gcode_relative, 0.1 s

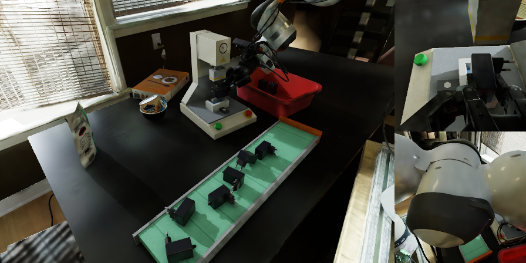R 631 -244 126, 32 78 -54, 93 -38 0, 28. Camera 191 502 535, 51 -63 -59, -80 -60 -4

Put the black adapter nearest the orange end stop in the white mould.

G91 G1 X1.7 Y5.1 Z-1.5 A0.1 B0.0 C0.7 S0.0
